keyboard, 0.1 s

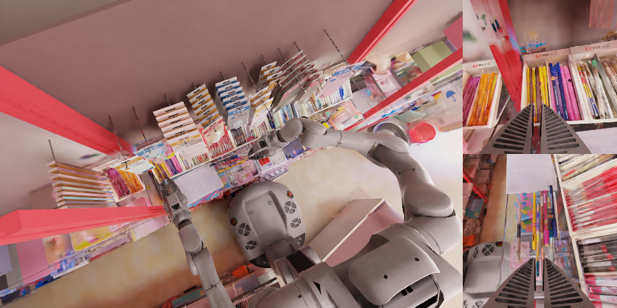R 102 1030 240, -45 88 -14, -36 -4 93, 13. L -307 984 110, -49 41 77, 87 18 46, 13. Camera 1310, 0 97 24, 100 0 0

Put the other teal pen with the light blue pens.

R> f1 L> x1
